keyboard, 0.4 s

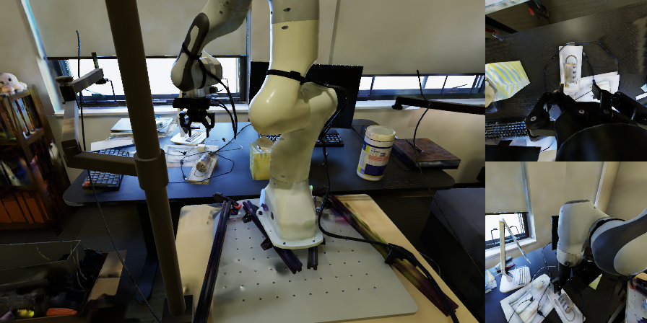R -182 456 1063, 0 100 0, -99 0 12, 70. Camera 628, 0 48 88, 100 0 0

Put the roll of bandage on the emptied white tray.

-
